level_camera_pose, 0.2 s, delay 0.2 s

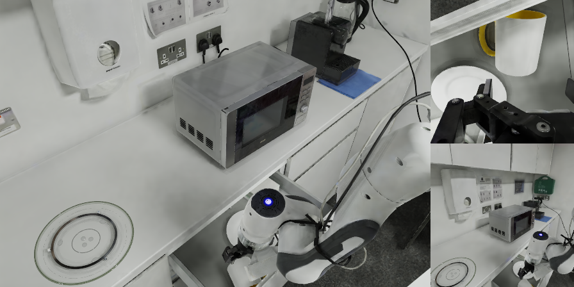R 85 908 538, -8 97 22, -92 2 -40, 88. Camera 862, 0 66 75, 100 0 0
R521727385492597522408502460088

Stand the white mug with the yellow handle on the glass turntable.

R520730387493597522408503462087
